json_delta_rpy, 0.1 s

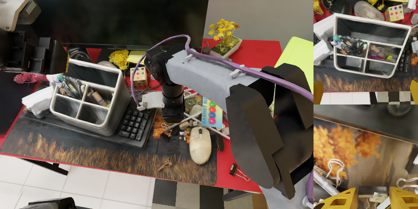R 342 35 21, 0 0 -100, 99 16 0, 31. L 279 298 302, 45 -1 -89, 0 -100 1, 93. Camera 56 -1 558, 50 15 -85, 15 -98 -8

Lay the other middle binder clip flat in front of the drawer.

{"right": {"position": {"x": 0.6, "y": 0.7, "z": 4.4}, "grip": 0.29}}
